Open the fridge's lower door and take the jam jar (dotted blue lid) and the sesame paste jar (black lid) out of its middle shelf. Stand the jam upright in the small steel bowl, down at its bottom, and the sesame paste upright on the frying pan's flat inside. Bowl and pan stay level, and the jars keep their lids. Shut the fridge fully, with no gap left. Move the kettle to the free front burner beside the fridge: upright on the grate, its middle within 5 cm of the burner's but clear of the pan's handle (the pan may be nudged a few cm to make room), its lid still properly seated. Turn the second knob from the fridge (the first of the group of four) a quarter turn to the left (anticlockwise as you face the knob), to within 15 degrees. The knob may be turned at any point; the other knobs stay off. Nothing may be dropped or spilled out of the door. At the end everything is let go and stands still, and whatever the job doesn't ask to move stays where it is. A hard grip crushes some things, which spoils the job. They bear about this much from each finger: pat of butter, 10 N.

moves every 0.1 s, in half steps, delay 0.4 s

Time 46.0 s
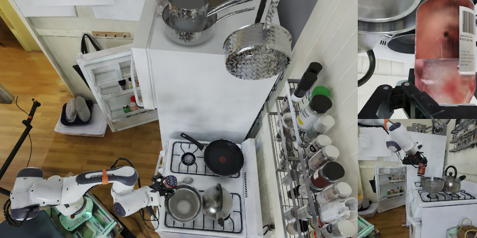C558 R503819343567554551441497580067e348758314

R547494474494510501490
R529492483498506500490
R517490485
R509490487
R507490486
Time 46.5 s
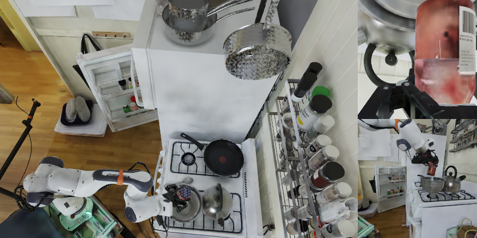C558 R520820329571557540451499587067e362758326

R505490486
R503492489
R502496493
R501500496
hold
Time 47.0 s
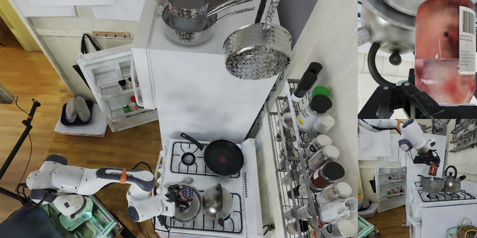C558 R522819328572558539453500588067e365758329

hold
hold
hold
hold
hold
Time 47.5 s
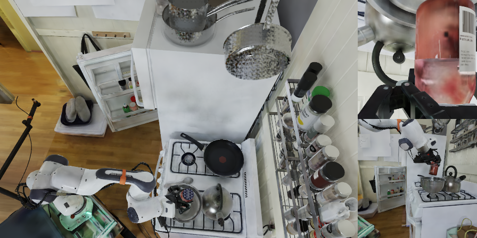C558 R523818326572557539453499588067e365758329

hold
hold
R500514500
R500528500
R500564502
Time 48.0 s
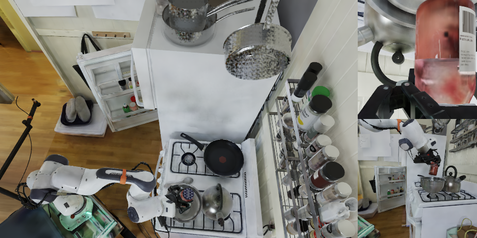C558 R523819327572557539453499588067e365758329

R500598502
R498626500
R498642499494498500490
R497632497492498500490
R499616494492498500490
R499586494494498500490
R496562493495496497490
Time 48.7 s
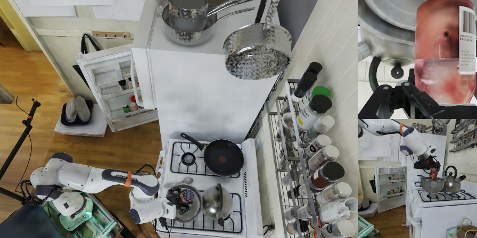C558 R523831328573557539454497589067e370760333

R494540493497496497490
R494526491497496497490
R494512491
R494504493
R494504493
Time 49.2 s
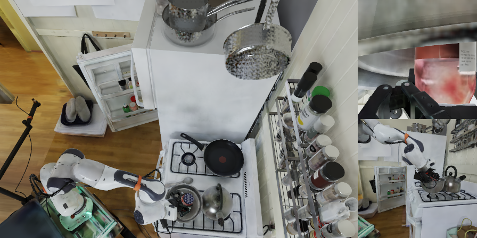C558 R524850328571559538454498589067e378764340

R494504493
R494504493
R492504494
R493504496
R493504498
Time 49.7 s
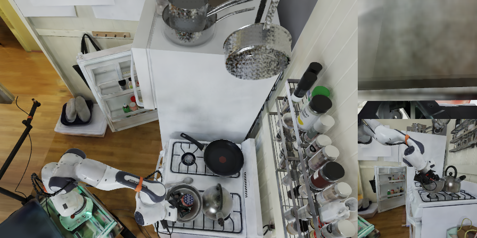C558 R524852328571559538454498589067e380765341

R492504500
R492504500
R492504500
R492504500
R492504500
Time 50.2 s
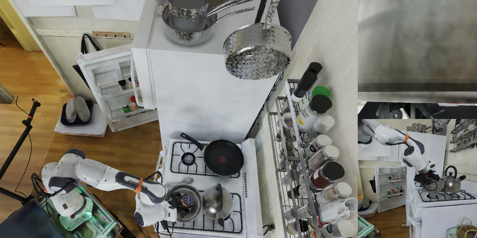C558 R524852327572558538453500588067e380765340

R492504500500500500514
R494504500500500500513
R494504500500502500513
R496504501500502500507
R500504502
R502506501
R504504501
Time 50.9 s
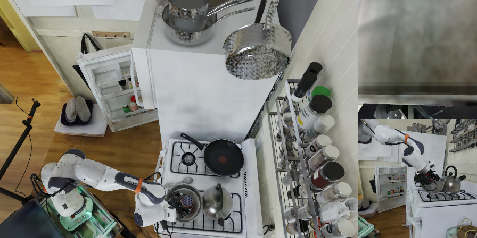C558 R523852327572558538453500588076e379764340

R504504501
R504504501
R504504501
R504504501
R495494497
R488482493
R469458485
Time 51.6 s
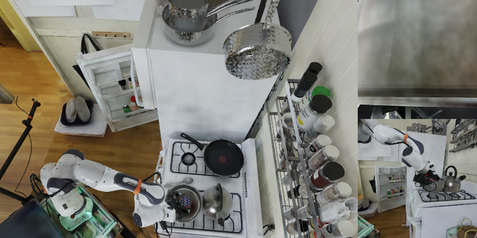C558 R523852327572557539453500588080e379764339

R451432477
R423394466
R403366458507498502500
R375352478509492502500
R354348502513488501500
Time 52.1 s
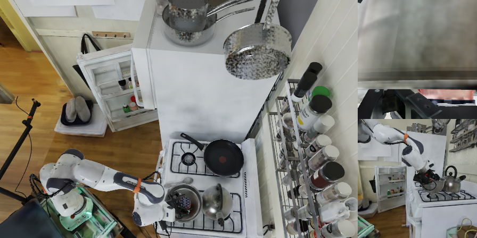C558 R522850326573558536454502589080e376763338

R338388569512474499494
R329426625510464500494
R329468664506456500492
R333498682503452503500e371534421
R338514685500452506493e398538429
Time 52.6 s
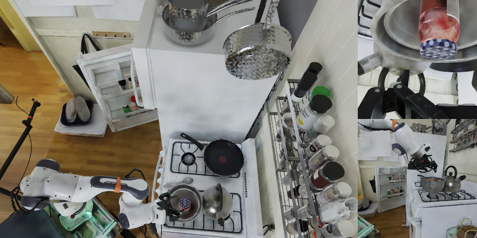C558 R509829320571560537452503587079e355757321

R339518682500450506500
R342516684502450508493
R344514683502450508500
R345512681500450508493
R349512678500450508500e491526447
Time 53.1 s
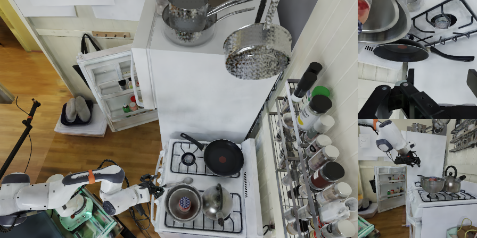C558 R483822351559559555430503571068e332760306

R353516677498452509493e514520449
R355520677498454509500
R359528678498456507492
R367534678498460507495
R376542680497466505492
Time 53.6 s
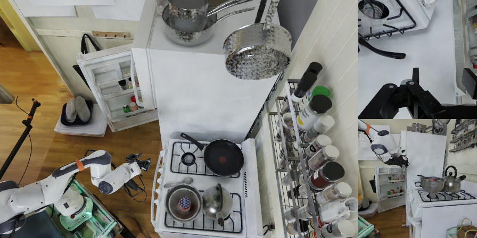C558 R457824387538559571411503545058e326764299

R385550681497470505495
R395562683495472503491e615464579
R402570685492474502494e618462611
R413576689492478502491
R422580693494480501494
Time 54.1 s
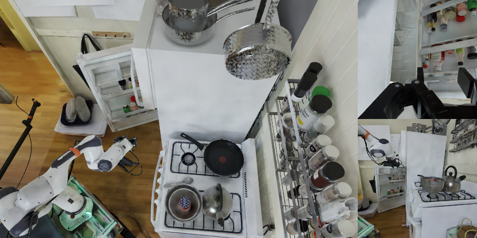C558 R430828422516560578402501519046e336764297

R429586695494484500490
R437588699493484496494
R439586703492486494490
R441584709494486491494
R438586713496484493490
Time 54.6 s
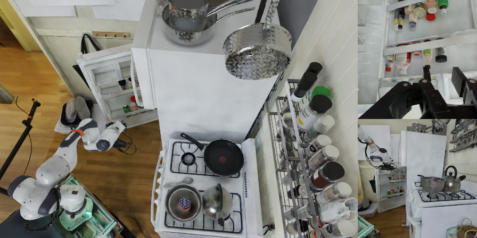C558 R407840455500561579400498502032e353759315

R437590718497484495495
R435592718497484495490
R431594719497484495494
R428594716497484497490e425636694
R428594714498486499494e437650679
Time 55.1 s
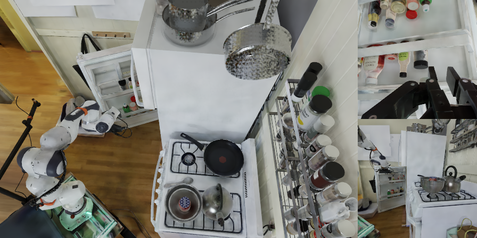C558 R389855488493563577400498492018e349759352

R439584695498488500492
R447574674498490500500
R466556634499494502500
R482540601499494502500
R500524566
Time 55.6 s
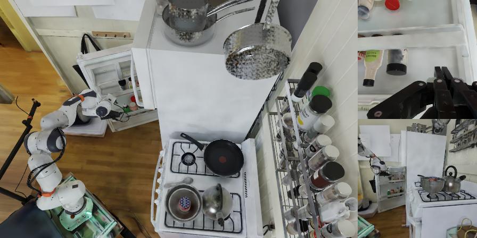C558 R372870522486565575402501481004e335776383

R512510540497498505500
R516502523497498505499
R516500515497498505499
R513500509495498505499
R510504508495498505499
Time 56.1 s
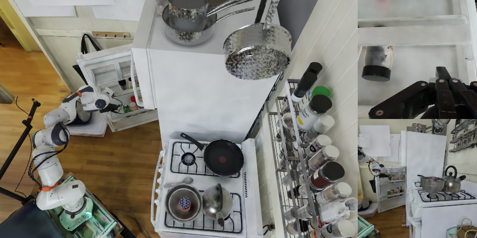C558 R363879541484565574403503477000e330792398

R510504506497498505499
R507506504
R503504503
R497502503
R494500501
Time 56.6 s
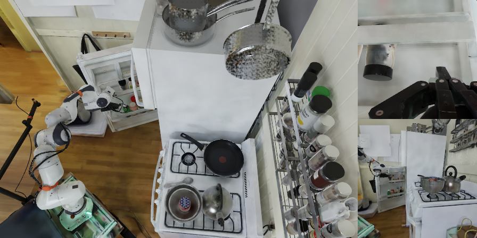C558 R365878543483565574403501477000e331794399

R496498499
hold
hold
hold
hold
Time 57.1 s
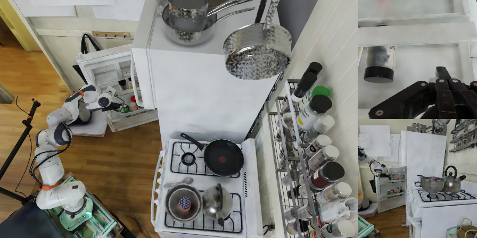C558 R365879544482566573403500476000e332795400

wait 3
R498504509
R497510519
R488524552500496498499
R482540583500494498499
R476560609500490500499
R471578625500490500499
R475594615500492500499
R476602603500494500499
R478600578
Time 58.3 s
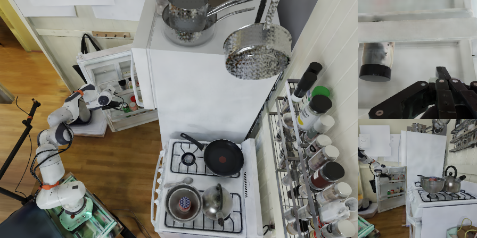C558 R364880549481566573403500475000e333801402

R478592559
R484562529
R492534508
R497510497
R501500489
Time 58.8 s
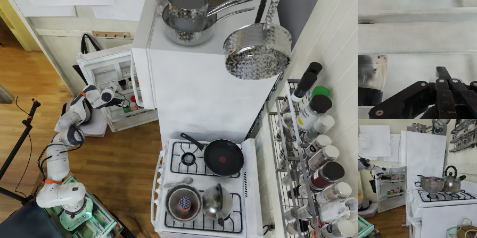C558 R361895564480567572404500473000e338824411

R502500485
R503498479
R504496474
R505494472502496501499
R506468467
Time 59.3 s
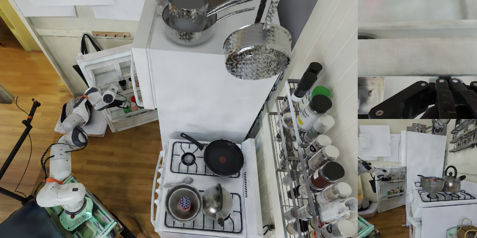C558 R362902565479567571404500472000e341831412

R508444465
R540426445502502501520
R565418424503508503520
R598420397501514504540
R620422379501518504532e519344444
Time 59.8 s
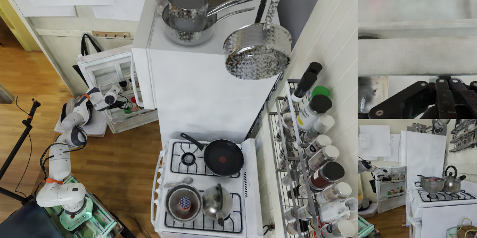C558 R365900563480567572404501472000e341826411

R631426372501518504540e526354440
R629428375501518504537
R600444430501512504540
R570460484503508503532
R533482518500502502525
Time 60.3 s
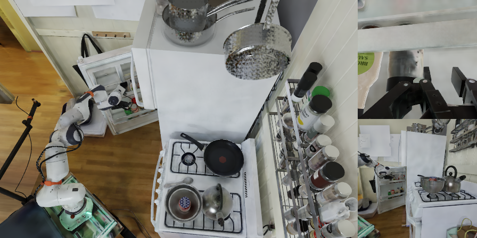C558 R384887552486565574402502481037e342810408

R511500536499498502516
R500508535499498502506
R497512528
R499514519
R499510513
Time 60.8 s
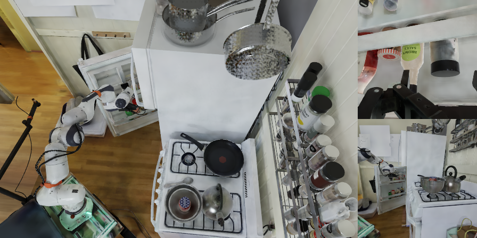C558 R404876544492564576401501489084e348799403

R500506510
R500504508
R500504506
R499506504
R499504502
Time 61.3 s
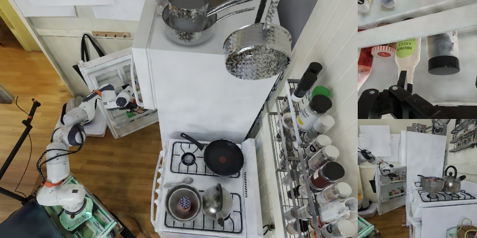C558 R404877546492564576401500489087e349802404

hold
hold
hold
hold
R494496501
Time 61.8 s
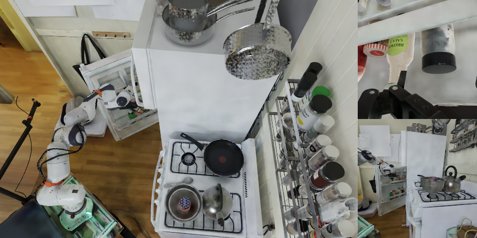C558 R404878547491564576401500488087e349804405

R492494502
R492494502
R487502499509500502500
R483510496515500502500
R486540512530500503500
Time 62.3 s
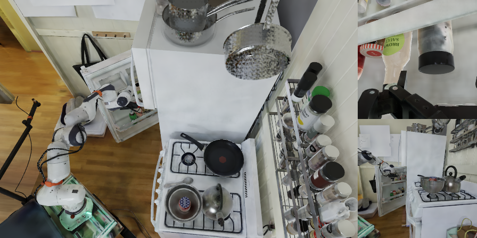C558 R405878547491565576401500488087e350804405

R497572521540500502500
R513598536539502500500
R530614552534504498500
R533596556523504494500
R524572556515504492500
R525550543509502494500
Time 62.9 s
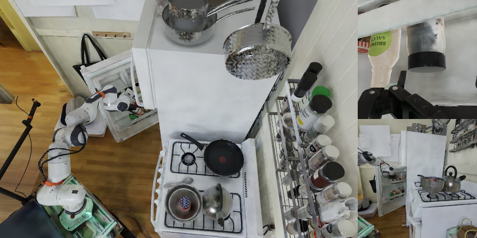C558 R400882550487553584401497486087e351807406

R531534532507504494500
R538522519503506495500
R544514510501508496500
R540510504501506496475
R533510500499506496475
